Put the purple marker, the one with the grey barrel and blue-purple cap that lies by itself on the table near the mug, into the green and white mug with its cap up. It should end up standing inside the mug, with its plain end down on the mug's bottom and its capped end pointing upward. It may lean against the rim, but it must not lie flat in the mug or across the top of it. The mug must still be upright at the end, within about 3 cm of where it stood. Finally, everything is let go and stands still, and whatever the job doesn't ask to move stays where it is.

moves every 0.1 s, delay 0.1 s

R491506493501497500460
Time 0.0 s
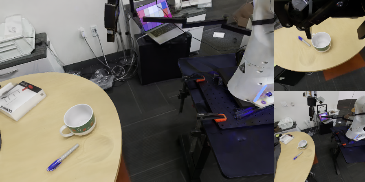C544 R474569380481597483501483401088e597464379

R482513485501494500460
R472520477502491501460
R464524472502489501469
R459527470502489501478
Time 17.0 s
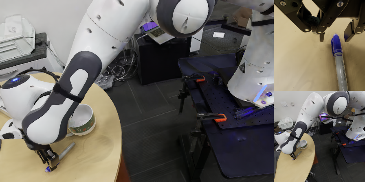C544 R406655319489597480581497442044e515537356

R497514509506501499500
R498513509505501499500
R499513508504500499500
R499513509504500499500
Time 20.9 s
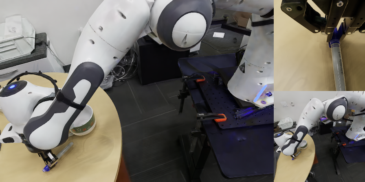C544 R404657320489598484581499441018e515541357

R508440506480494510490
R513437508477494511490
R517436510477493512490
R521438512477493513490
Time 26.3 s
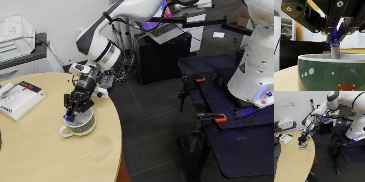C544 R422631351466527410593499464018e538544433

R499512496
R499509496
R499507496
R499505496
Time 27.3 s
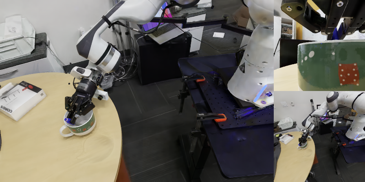C544 R423635351466527410593499464018e537546431

R498498499
R499498500
R499498500
R499498500
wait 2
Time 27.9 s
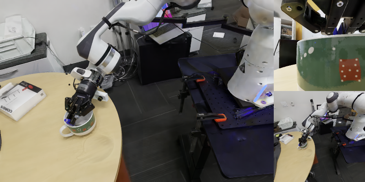C544 R422634350465526410593499464018e537547431

hold
hold
hold
R501500501500500500520
R501500501500500500520
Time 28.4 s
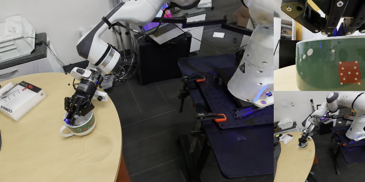C544 R422634350465525410593499464018e537547431

R501500501500500500520
R501500501500500500512
hold
hold
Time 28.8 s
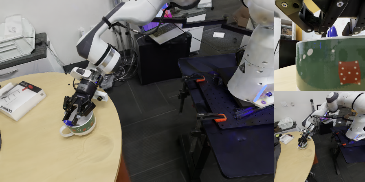C544 R422634350465525410593499464038e537547431

hold
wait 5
R503494504
R505488509
R509476519500500500506
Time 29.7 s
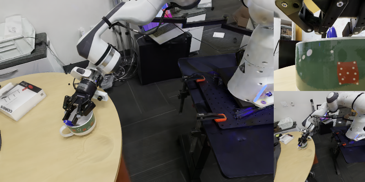C544 R422634351465525410593499464038e537547432

R513466527501500500506
R518459533501499499505
R522455534502498498500
R522462528502497497500
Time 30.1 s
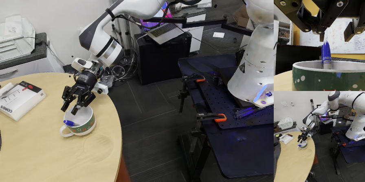C544 R422624360462522410592501461044e543542437

R521470520503497496500
R517482509503497496500
R513491502502497496500
R511496498501497496500
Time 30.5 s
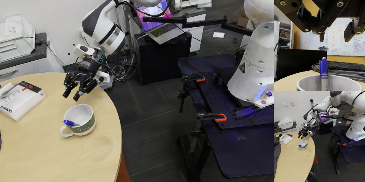C544 R425617365462523410592502461044e547536440

R509498498501497496500
R508498499501498496500
R507498500501498496500
R506499501502498496500
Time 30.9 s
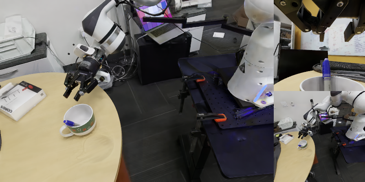C544 R426616365463523410593501462044e547535440

R505500501502498497500
R503501501
R501502500
R499502498
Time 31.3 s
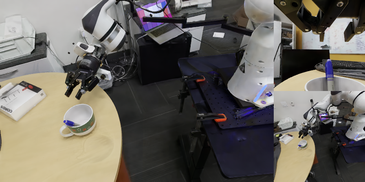C544 R428615365465525410593499464044e548532439

R498502498
R498502498
R497501499
R497500501
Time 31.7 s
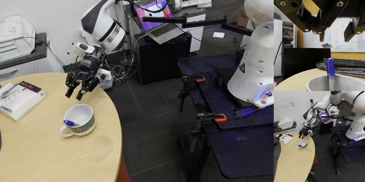C544 R428616365466526410594499465044e547531439

R496499501
R496499501
R497499501
R497500501
R498500500
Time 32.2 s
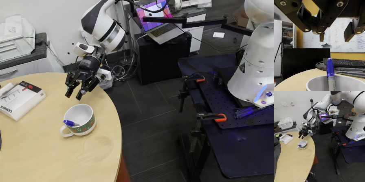C544 R428616365466526410593499464044e547531439

hold
hold
hold
hold
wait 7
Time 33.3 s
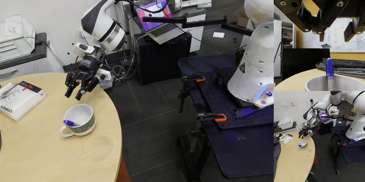C544 R428616365465526410593499464044e547532439

hold
hold
hold
hold
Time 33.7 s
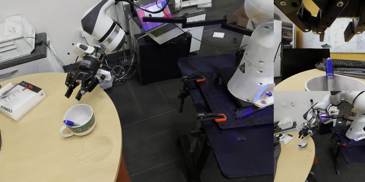C544 R428616365465526410593499464044e547532439

done
